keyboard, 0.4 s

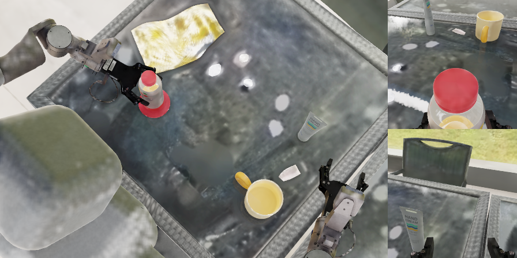R 347 1124 247, 39 29 87, 91 0 -41, 70. L -112 1217 485, 85 35 -39, -42 -1 -91, 70. Camera 1322, 0 96 30, 100 0 0

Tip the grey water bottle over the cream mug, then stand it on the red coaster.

L> a25 r33 w11
